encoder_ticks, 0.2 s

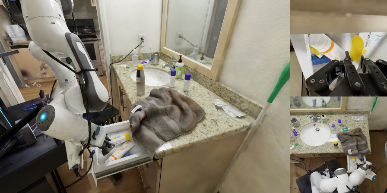R joints -107 34 2 -119 41 131 -119, 516 -39 -68, -6 54 -84, -92 29 25, 21. Camera 936 -251 461, -59 62 -52, 72 69 0
833,2434,2066,696,2515,3539,697,21

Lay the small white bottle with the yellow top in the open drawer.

828,2451,2072,701,2525,3555,677,0
